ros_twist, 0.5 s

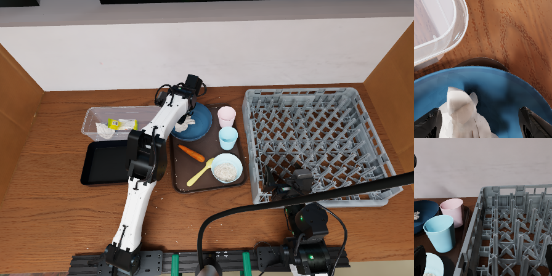R 243 -232 200, 99 9 -8, 9 -99 -7, 91. L 562 122 82, 44 34 -83, 86 -41 29, 59. Camera -13 2 849, 50 -1 -87, -3 -100 -1

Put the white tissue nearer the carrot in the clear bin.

right_twist: {linear: {x: 0.000, y: 0.000, z: 0.000}, angular: {x: 0.00, y: 0.00, z: 0.00}}
right_gripper: {position: 0.091}
left_twist: {linear: {x: 0.007, y: 0.005, z: -0.043}, angular: {x: 0.00, y: -0.01, z: 0.03}}
left_gripper: {position: 0.059}
